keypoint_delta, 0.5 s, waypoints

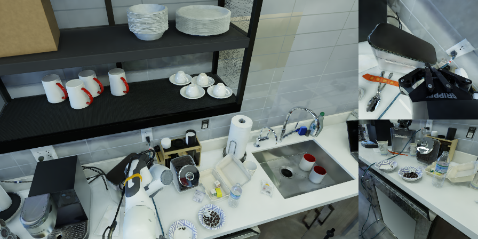R -213 1055 879, -47 59 66, 48 -46 75, 1. Camera 1287, 0 63 78, 100 0 0

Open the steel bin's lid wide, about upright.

R512539511503494507498498500
